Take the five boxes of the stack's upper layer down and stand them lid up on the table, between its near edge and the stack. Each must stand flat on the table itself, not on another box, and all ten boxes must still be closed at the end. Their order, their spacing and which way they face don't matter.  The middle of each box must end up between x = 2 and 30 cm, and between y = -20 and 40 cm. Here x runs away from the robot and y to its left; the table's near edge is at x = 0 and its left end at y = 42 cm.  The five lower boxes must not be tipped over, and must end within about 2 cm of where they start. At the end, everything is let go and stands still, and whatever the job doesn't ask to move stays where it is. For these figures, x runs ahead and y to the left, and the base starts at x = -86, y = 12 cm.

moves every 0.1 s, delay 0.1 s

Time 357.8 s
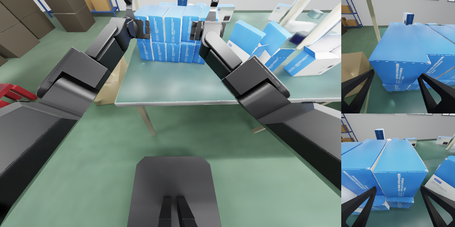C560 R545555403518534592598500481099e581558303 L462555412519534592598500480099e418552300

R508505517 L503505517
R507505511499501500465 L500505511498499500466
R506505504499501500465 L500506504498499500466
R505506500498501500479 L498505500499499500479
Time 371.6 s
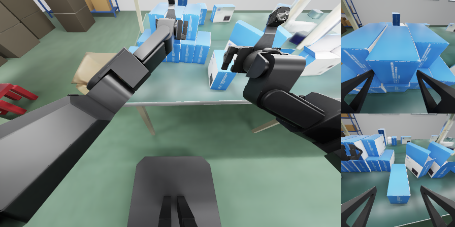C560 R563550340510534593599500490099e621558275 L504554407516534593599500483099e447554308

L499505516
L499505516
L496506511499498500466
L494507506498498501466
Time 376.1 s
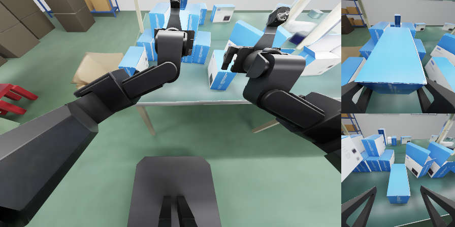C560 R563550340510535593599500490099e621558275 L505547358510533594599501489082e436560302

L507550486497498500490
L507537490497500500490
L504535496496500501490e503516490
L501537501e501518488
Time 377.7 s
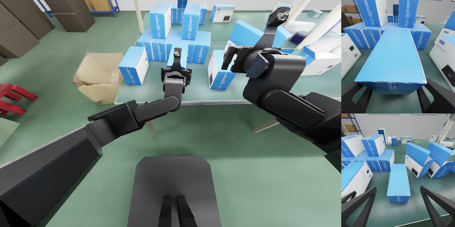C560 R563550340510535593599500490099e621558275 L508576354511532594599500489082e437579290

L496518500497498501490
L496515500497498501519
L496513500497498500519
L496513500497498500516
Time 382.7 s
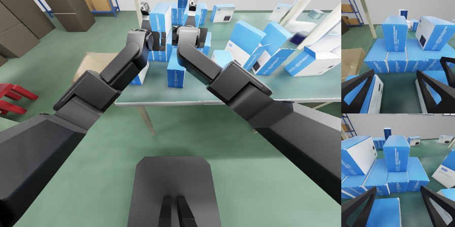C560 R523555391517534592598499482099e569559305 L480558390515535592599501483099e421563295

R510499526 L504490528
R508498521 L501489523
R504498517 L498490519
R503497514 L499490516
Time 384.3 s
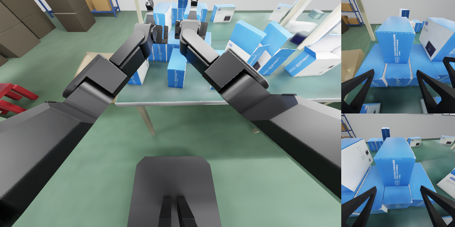C560 R527555406519535592598499480099e564554307 L482558406515536592599501484099e429557302

R499496501 L500496501
R499498501
hold
hold
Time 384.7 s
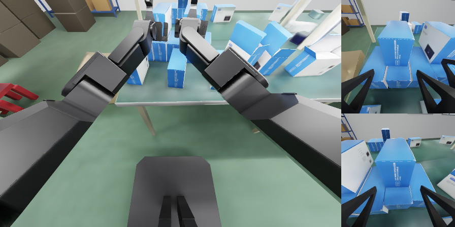C560 R527554406519535592598499480099e564553308 L482556406515535593599500484099e429556303

hold
hold
L502500507
L503500513500501500500
R500502502 L504498518
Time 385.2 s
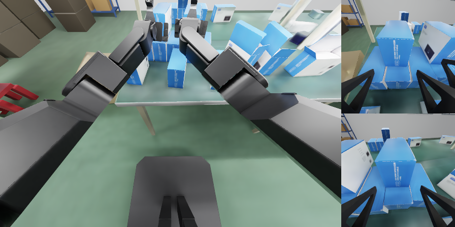C560 R527554406519535592598500480099e563553308 L483557407516535592599500483099e430555303

R499503503500499500500 L501497519500501500500
R500504508 L501499519
R502504512 L498501519
R504503516 L499501519
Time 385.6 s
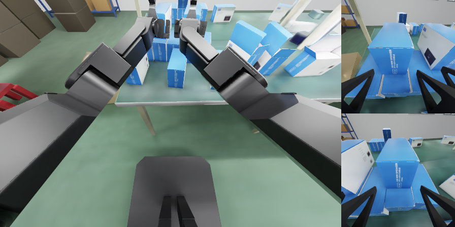C560 R526555409518535592598500481099e562553308 L485556414518534592598500481099e435551306

R505502517 L500500518
R507502517 L500500518
R507503517 L499501519
R507503517 L499501519
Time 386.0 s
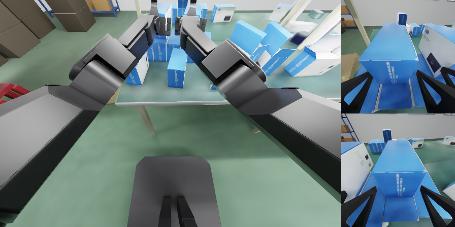C560 R527555415517534592598500482099e559549310 L486556421518534592598500480099e440545310

R507504517 L498501519
R505503510499500499466 L496502512499498500466
R504504503499501499466 L495503505498498500466
R503504500500501500479 L495503501499499500479
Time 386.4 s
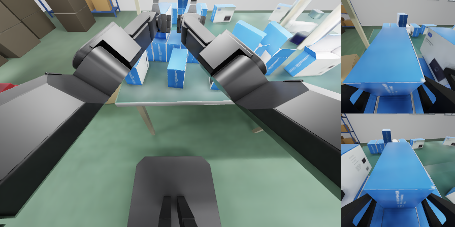C560 R528555420517534592598500482084e556544311 L487555427518534592598500481084e446539312

R503504500499500500484 L497502500499499500485
R503505500499500500484 L496503500499499500485
R503504500500501499484 L497502500500500500485
R503498497 L497496498
R502491495 L496489495
R500484493e510494502 L500483493
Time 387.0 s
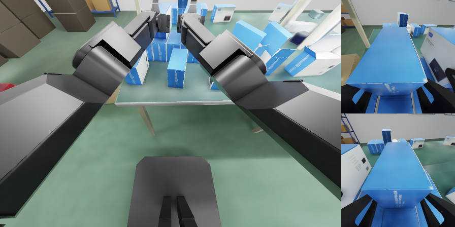C560 R528554420518535592598500481082e556544311 L487555426517536592598499482081e446539312

R496478493e510492502 L498477493
R498478497503498499490 L501481495503501500490
R497481500504498499490 L505484497504502500490
R498483501504499499490 L507488498503502500490
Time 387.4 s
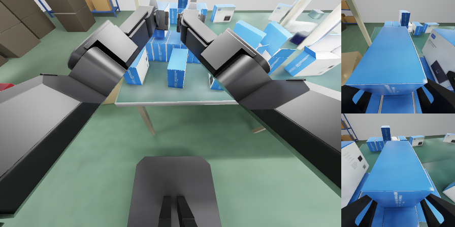C560 R527554418518538591598500481082e558543312 L485553425516538591599499483081e443539312

R499484501504499499490 L506489498503502500490
R499483501504499499490 L506488498503502500490
R499483501504499499490 L506488499503502500490
R499485501503499500490 L504491499
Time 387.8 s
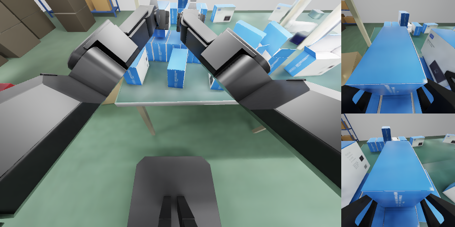C560 R527553418517538591598500481082e558543312 L486552424517537591598499482081e443539312

R500488501 L500495500
R501493501 L500496500
R501498500 L499497500
L498498500
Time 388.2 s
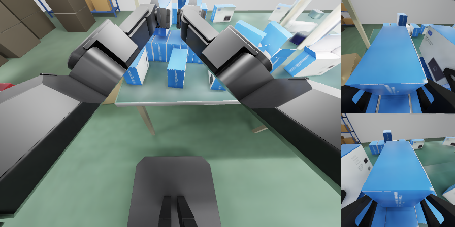C560 R527549418517535592598500482082e559542312 L487550424518536591598499481081e443539312

L499498500
L499499501
hold
hold
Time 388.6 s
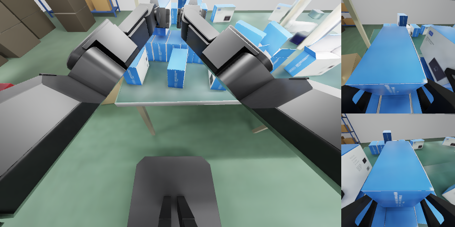C560 R527549418517535592598500482082e560543312 L487550424518536592598499481081e442540311

R501501486 L499499486500499500490
R503501472500499500490 L497499472
R502502464501497499490 L500498462503501500490
R501505461500497499490 L502503460
R497505461501496500490 L506504459501502500490
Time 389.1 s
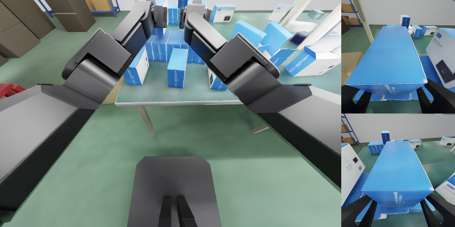C560 R530548408518536592598500481082e567547310 L483548415514536592599499485081e435546308

R495503474501496500490 L508500472
R497501474501497500490 L506497472
R501503468 L502498467501500501490
R502505462 L499502460
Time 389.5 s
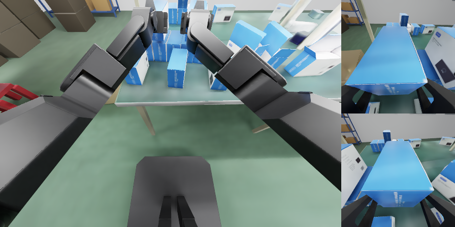C560 R530547396516535592599500483082e575551307 L483547403514536592599498486081e429553304

R500507474 L502507471
R498507474499497500490 L504507471500501501490
R501506467499497500490 L501506466
R504504462 L501500460501501500490
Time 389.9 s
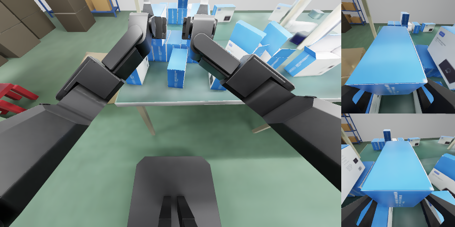C560 R531547385514536592599500485082e581553304 L482549391512537592599499487081e424558300

R503507474 L501502472
R499507474 L503504471501501500490
R502506468499498500490 L500506465
R504506462 L499503459500500501490
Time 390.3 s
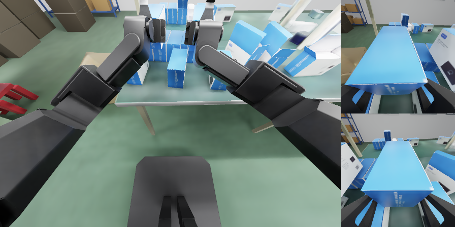C560 R533547373513535593599500486082e587554302 L481547380511535593599499488081e420560297

R504507474 L501505472
R500509475 L504507472
R501512468498499500490 L500511466499500500490
R503512462499497500490 L498509460
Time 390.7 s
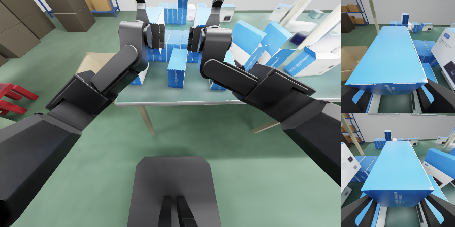C560 R534547361512534593599500487082e592554300 L480547368509535593600499490081e417562294

R503510476e503534481 L501511473
R502526486497499502490e498542477 L503522483
R503535491498502503490 L501534489
R500543489498501502490 L499543487
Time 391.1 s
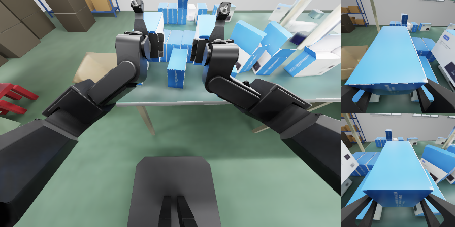C560 R537552353511534594599498489082e595563293 L480550360510533594599499489081e414566290

R498543493 L498550490497499501490
R497546495497499500490e496531477 L500546494
R499543498497500500490e495530477 L500542498
R503537499496502501490 L499537500497499501490
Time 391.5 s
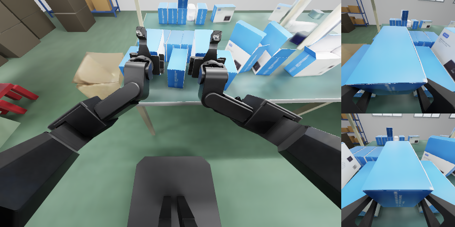C560 R536565351509532594600499491082e594572287 L480564356511532594599499489081e414574282

R501530500496502500490 L498533500497499501490
R499521502 L499529500497499501490
R498523500 L499525500497499501490
R498524499 L499524500497499501490
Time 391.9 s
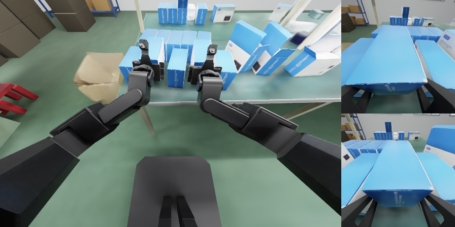C560 R537573351510533594600498490082e595577282 L479572357510532594599500490081e414578279

R498522498497501501490 L499522499
R499516499e494513490 L499519499
R498514499e493513490 L500517499
R499514500 L500517499
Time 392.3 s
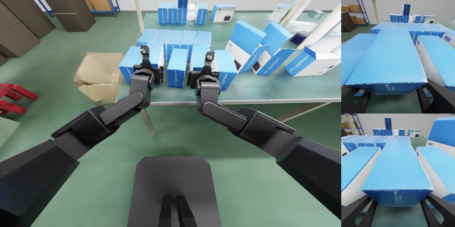C560 R536578350510534594600498490082e594580279 L479576357509533594600501490081e414579277

R499517500 L500518499
R500517500 L500519499
R499513500498501501519 L500515499498500500520
R499510499498501501519 L500511499498500500520
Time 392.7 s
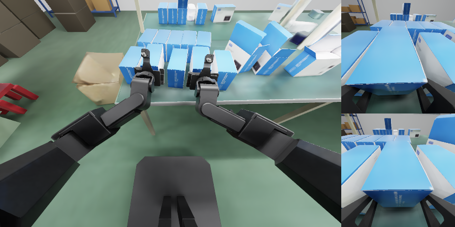C560 R537580351510533594600499490083e594582278 L479579357509533594599501490082e414580276

R499510499497501501516 L500511498497499500516
R498511498497501501500 L501513497497499500500
R498511498497501501500 L502512497497500500500
R498511498497501501500 L503513497496500500500
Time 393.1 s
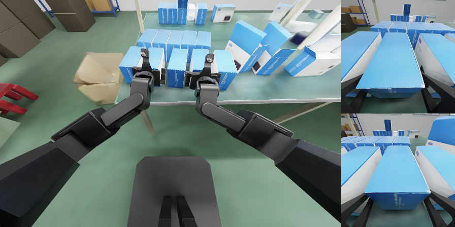C560 R537579351510532594599499490099e593582278 L478578358509532594600501490099e414581276

R499511498 L502512497
R500509498 L502509498
R501507499 L500506499
R500503500 L499503500
